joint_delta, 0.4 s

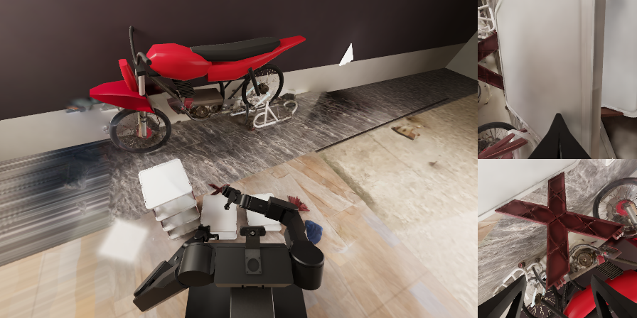R joints -52 6 74 -91 61 59 18, 501 113 349, 73 43 -53, -1 79 62, 69. L joints -16 -42 -23 109 -43 -21 -17, 305 240 193, 75 -25 -62, -63 5 -78, 0. Camera -123 65 1420, 64 -2 -77, -1 -100 2

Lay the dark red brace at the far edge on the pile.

R486482516577508447467496 L500499499501506490496501
